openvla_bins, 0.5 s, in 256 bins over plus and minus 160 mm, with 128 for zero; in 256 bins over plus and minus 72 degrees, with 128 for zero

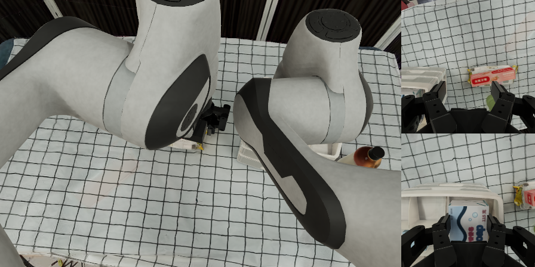R 171 -22 686, 0 37 93, -96 -26 10, 50. L -18 -18 573, 1 37 93, -96 -25 11, 68. Camera 871, 0 -37 -93

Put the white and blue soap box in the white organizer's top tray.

129 119 104 128 128 128 202 128 128 128 128 128 128 205
